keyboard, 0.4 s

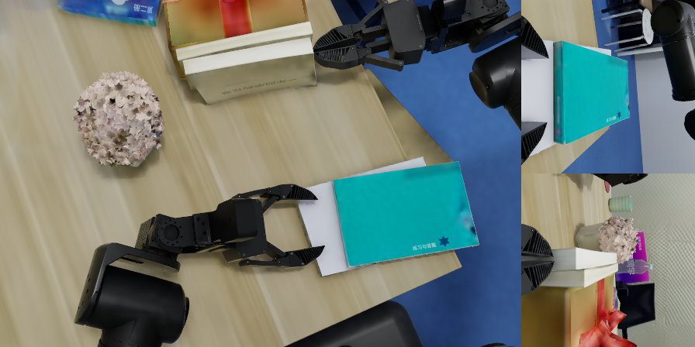R 90 810 343, -97 14 -19, -19 0 98, 3. L 81 864 97, 90 42 12, 13 0 -99, 67. Camera 901, 0 98 20, 100 0 0

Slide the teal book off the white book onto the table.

R> d7 r1 s1 k1 x1 L> a10 s4 q1 x1
